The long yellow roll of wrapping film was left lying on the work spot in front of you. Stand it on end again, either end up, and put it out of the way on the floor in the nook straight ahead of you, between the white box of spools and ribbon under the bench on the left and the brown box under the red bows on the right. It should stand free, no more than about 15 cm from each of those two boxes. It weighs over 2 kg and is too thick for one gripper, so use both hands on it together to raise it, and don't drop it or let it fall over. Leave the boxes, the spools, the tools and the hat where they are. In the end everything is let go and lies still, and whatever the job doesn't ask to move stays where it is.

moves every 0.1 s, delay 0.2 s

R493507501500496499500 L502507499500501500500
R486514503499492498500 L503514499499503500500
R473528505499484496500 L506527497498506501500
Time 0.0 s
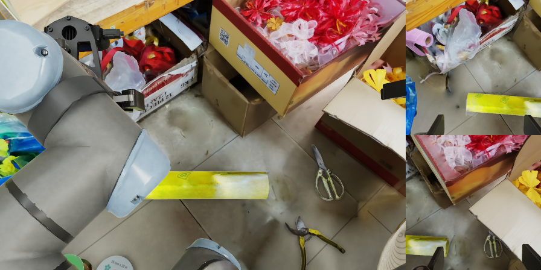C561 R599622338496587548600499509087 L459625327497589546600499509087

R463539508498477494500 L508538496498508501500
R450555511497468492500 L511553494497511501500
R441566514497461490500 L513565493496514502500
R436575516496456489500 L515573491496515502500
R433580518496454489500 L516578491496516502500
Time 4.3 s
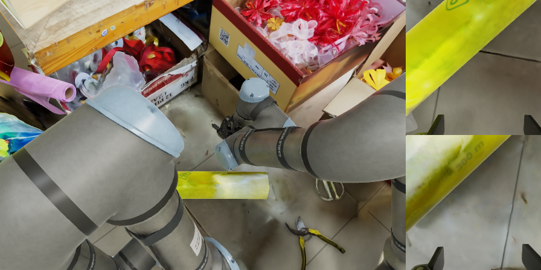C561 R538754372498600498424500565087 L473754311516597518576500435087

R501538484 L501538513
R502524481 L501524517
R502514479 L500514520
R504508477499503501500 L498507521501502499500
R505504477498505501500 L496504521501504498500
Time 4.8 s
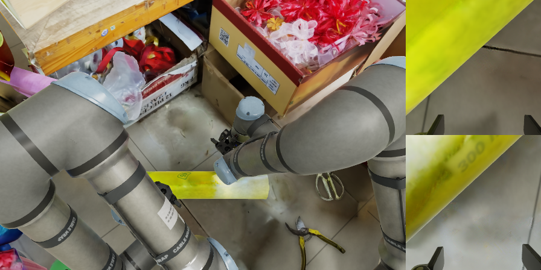C561 R538767368498600498424500565087 L473767315516597518575500434087

R507502472497508502500 L492501525503507497500
R509500469496510503500 L490500529504510496500
R509499460494514505500 L488499537505514495500
R509499453493516507500 L488499544506516494500
R506499447492519510500 L490498549507518493500
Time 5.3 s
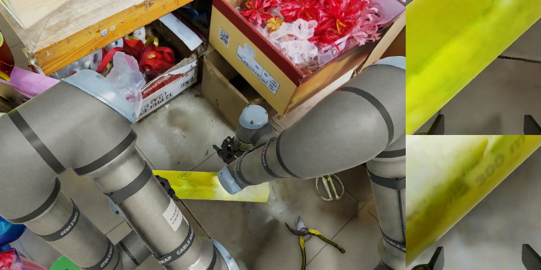C561 R540768360496600496429500570087 L472768321520596519571499429087

R504499444491520511500 L492498552507520492500
R499499442491521513500 L497498553507520491500
R495498442491521514500 L501498554507521490500
R490498442491521515500 L506498553507521490500
R486498443491521516500 L511498552506521490500
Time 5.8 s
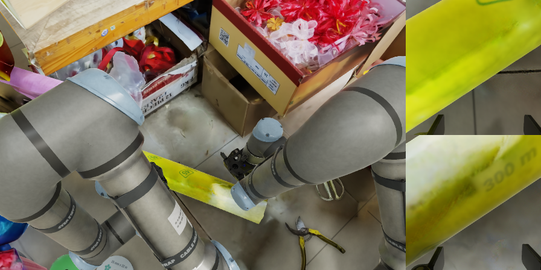C561 R541768345483598490444499583087 L469768336532593520555499417087

R481499444491521517500 L516497551506521490500
R476499445491521518500 L520498549505521489500
R471499448492521519500 L526498546504521489500
R467498450492521520500 L529498543504522489500
R467498456493520519500 L531498537503520489500
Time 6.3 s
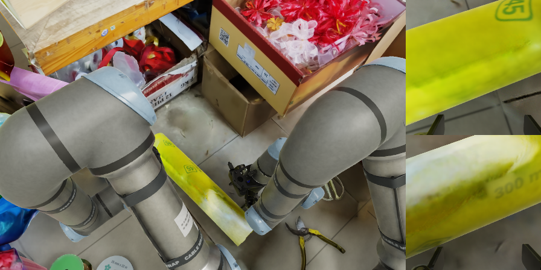C561 R535768329464592487464499593087 L473768351545588516536499407087

R467498461494518518500 L531499532503519490500
R472498469496515515500 L526499525502515492500
R477498476497512512500 L522499519501512493500
R485498484498508508500 L515499512501508495500
R491499490499504505500 L510500507501505497500
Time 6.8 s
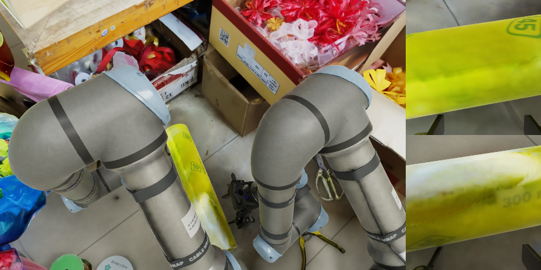C561 R525768317446583491483499599087 L482767361556582509517499401087

R496499494499502503500 L506500504500503498500
R498499496 L503500502
R499499497 L502500501
R500500498
hold
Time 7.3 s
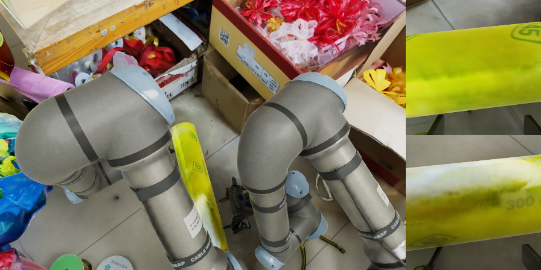C561 R523767315442581493487499599087 L484767362559581507512499401087

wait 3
R503500501 L497501499501499500500
R506500502 L494501498
R510501509500498501500 L490502489501497500500
R514503517 L487503480500496499500
R512505528500496501500 L490505465500495499500
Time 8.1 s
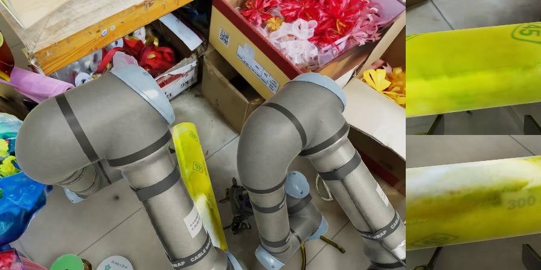C561 R524767315441581492487500599087 L484767362559580507512500401087

R507506539500496502500 L494507453501495498500
R500508545500495502500 L502508445501495498500
R494509549500495502500 L508509440501495498500
R486510549500495502500 L517510440501494498500
R480510548500495502500 L524511440501494498500
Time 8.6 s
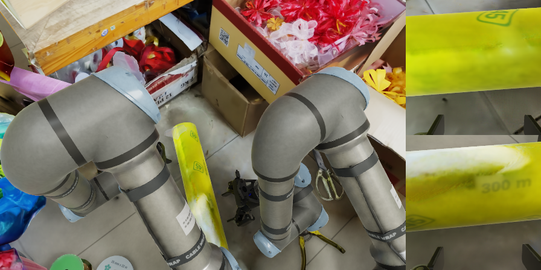C561 R526770324441580489482500598087 L482770350560579510517500401087

R475509540499495502500 L528510450501494498500
R473507532499496502500 L530509460501495498500
R476505521500496502500 L526506474500496499500
R479504513500497502500 L522504485500496499500
R486503506 L515502492
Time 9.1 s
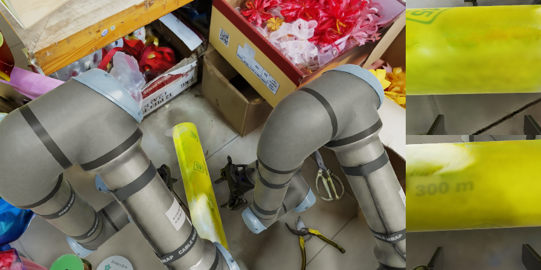C561 R519772336439578486478501597087 L490773335561578514522500402087

R491502503 L509501496
R495501502 L505501498
R498501501 L502500499
hold
hold
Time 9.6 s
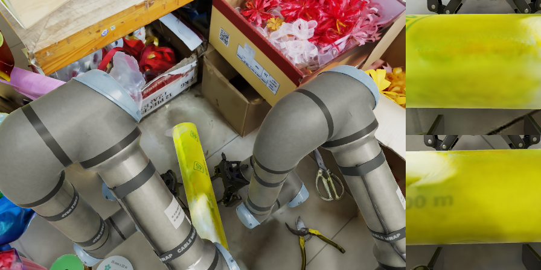C561 R516773337439577484476500597087 L494773333561578515524500403087

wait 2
R498501501 L503502499
R497503501 L506503499
R496504501 L508504499
R496504500 L508504500
R497500500 L506500500
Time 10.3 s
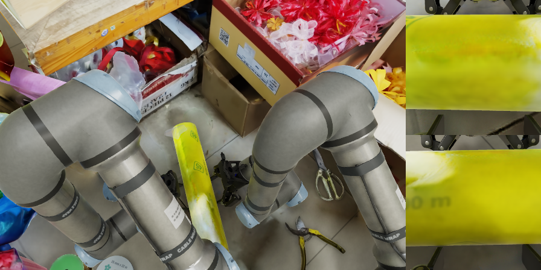C561 R515774337439578484476500597087 L494774333561578516525500403087

R497496500 L504496500
R498489499499501499500 L503489499499501500500
R499482498498501499500 L502482498498502500500
R498476493497503499500 L500478495497504499500
R497473489496505500500 L500475492496505499500
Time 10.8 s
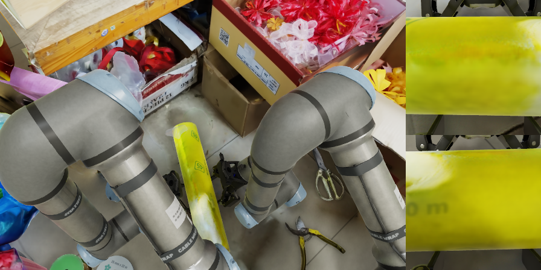C561 R515774337440578484476501597087 L496773332561578515525500403087

R496474486495506500500 L499477490495507499500
R496476484495508500500 L499479488494508499500
R496480483495508500500 L498483488494508499500
R495483483495508500500 L498486488494509499500
R495487485495508500500 L498491489494508499500
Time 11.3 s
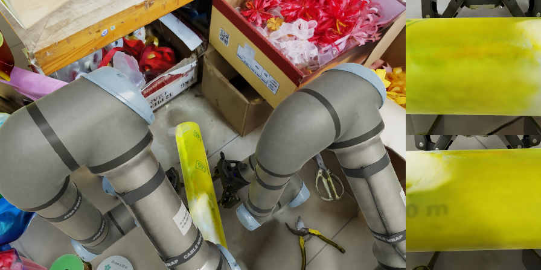C561 R515767333440578484482507598087 L495766330562578508519495402087

R496491486495507500500 L499495490495508499500
R496496490496505501500 L499500493496506499500
R496500494497504501500 L500504495497504499500
R497501497 L500504497498503499500
R497501498 L501503498
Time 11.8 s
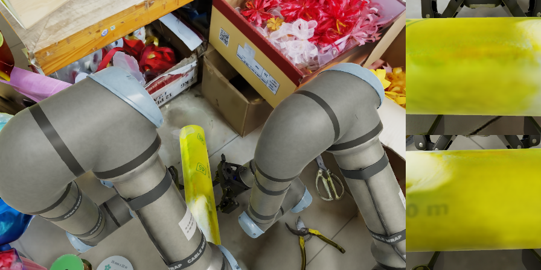C561 R514765329439578484489512599087 L495765327563578499512489401087

R498499499 L501502499
R498498500
R498498500
R498498500
R498498500
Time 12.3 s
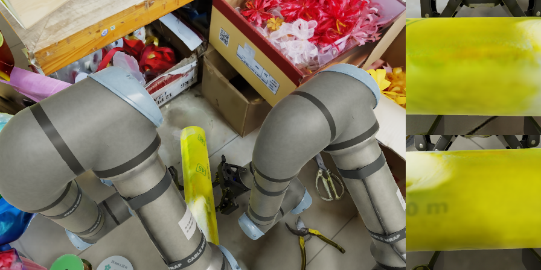C561 R514766329439578484490513599087 L494766326563577497510488401087

R498498500
R499493501501502501500 L500495500500497500500
R499487502501505500500 L499489501500495500500
R501476505502510500500 L497478504501490501500
R503466508503514500500 L495468507503485501500
R502451514507516502500 L494454513506484500500
R502440519510517504500 L494443518510483499500
R500432524515513506500 L495435524515487498500
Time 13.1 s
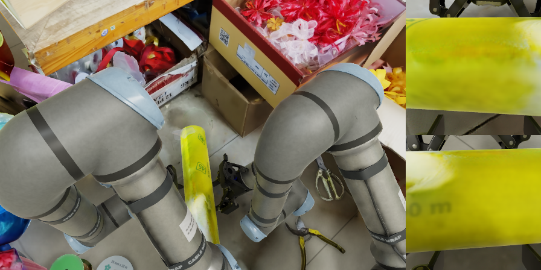C561 R515761330439578490499512599087 L493760327562578504519490402087

R498427528519510507500 L497431528519490497500
R496426533523505508500 L498429533522495497500
R494425536525502508500 L499429536525498497500
R493426539528499508500 L499430540528501497500
R492427541529497508500 L500431542529503498500
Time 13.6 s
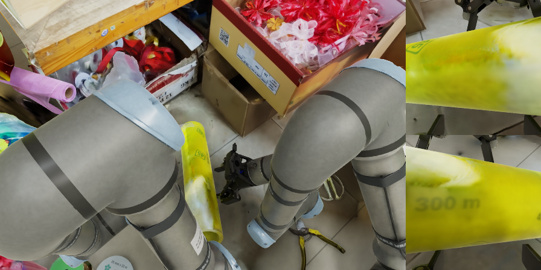C561 R515740339434574513510492599087 L491739337562574526530509405087

R492429544531495506500 L500433545530505500500
R492431546532493505500 L500435547531507502500
R490433550532492503500 L500437551531508504500
R490434552532491501500 L500438553531510506500
R490437555531490499500 L500441556530510507500
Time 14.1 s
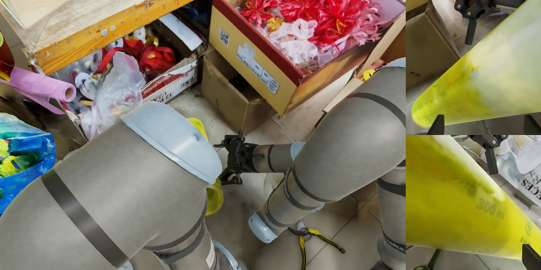C561 R513722350429564529506465594087 L491721349564564543526535410087

R489440557530490498500 L500444559529511508500
R490448555527491497500 L500451557525510508500
R491454553523492496500 L500457555521509508500
R493464544518494496500 L500467546516507507500
R494472537513496497500 L500475538512505506500
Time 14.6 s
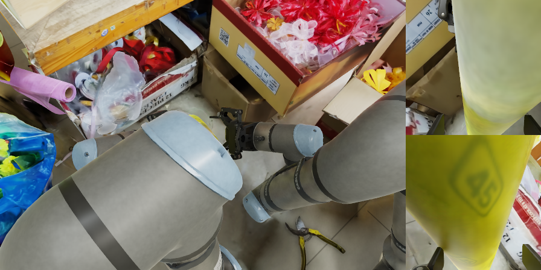C561 R509704368426554540496437578087 L491704367564554554512563423087

R496481525509497498500 L500484526508503504500
R498487516505498499500 L500490516505502503500
R499492509503499500500 L500494509502501502500
R499494504 L500497505
R500495502 L500498503
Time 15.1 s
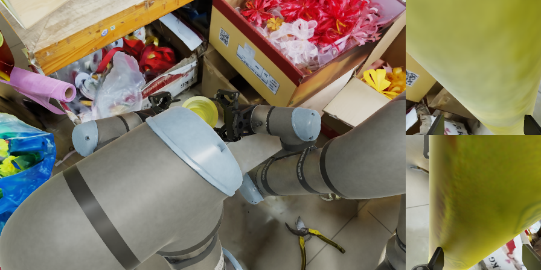C561 R508700375426553542492431572087 L491700374564553556507569428087

R500496501 L500498502
R500496501
R500496501
R500496501
R500497500
R500498500
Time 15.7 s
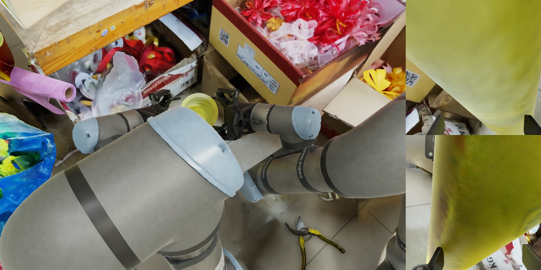C561 R508699376426552542492431572087 L491699375563553556506569428087

hold
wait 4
R499498506501500499500 L500498506502500500500
R498494513503500498500 L500494513503501501500
R497490527504499496500 L499490527504501503500
R496487539505499495500 L499487539505501505500
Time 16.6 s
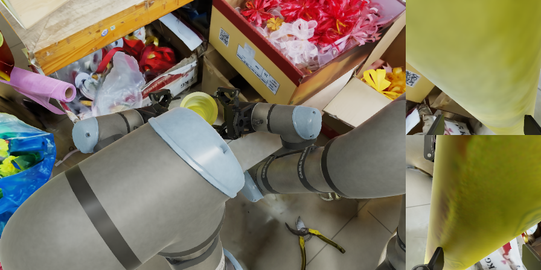C561 R508698377426552543492430571087 L490698376563553556506570428087

R496487548504500494500 L498487548503500506500
R496488554503501493500 L497488554502499506500
R497491553501502495500 L497491553501498505500
R498494551500504496500 L496493551500496503500
R499498546499505498500 L495496546500495501500
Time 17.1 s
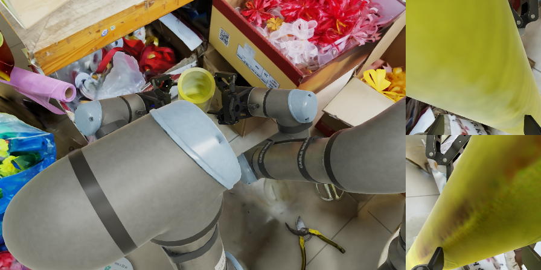C561 R506693390428553546489427567087 L490694388561554558502572431087

R500501541499505500500 L495498541500495499500
R501503536498505501500 L495500536500495498500
R501505531498505502500 L495501531500495497500
R501506526498504502500 L496502527500496497500
R501507523498504502500 L496503523500496497500
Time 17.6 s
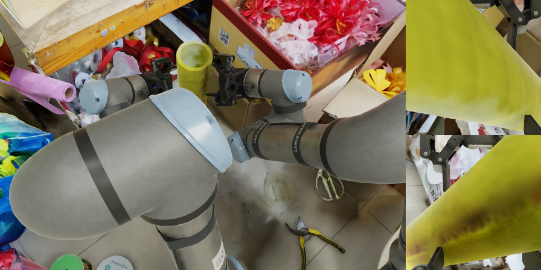C561 R506691403431553549492427568087 L488693401558554561505572431087

R500507518498503501500 L497503519500497498500
R500507515 L498503515
R500507510 L498503510
R500507506 L499503506
R500507503 L499503503
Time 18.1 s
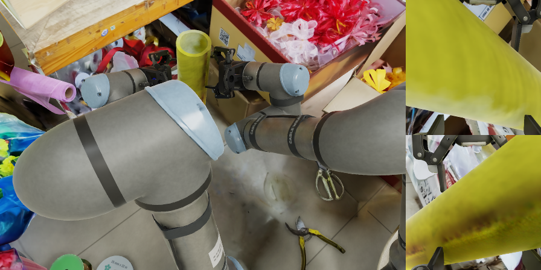C561 R506691409431552551496427568087 L488693407557552563509572432087

R500507501 L499502502
R500507500 L499502501
R500506499 L499502500
R500505499 L500502500
R500504499 L500502500
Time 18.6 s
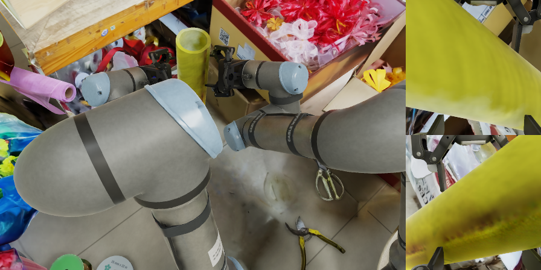C561 R506692410432552551496428569087 L487693408557552563509573432087

R500503499
hold
hold
hold
hold
